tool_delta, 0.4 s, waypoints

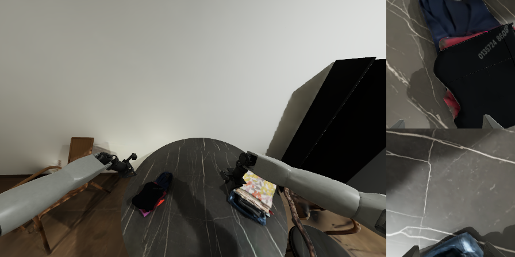R 217 609 395, -33 94 -8, -26 -1 97, 44. L -398 611 490, 39 86 33, 64 0 -77, 52. Base. Camera 870, 0 49 87, 100 0 0

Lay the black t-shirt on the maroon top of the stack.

done
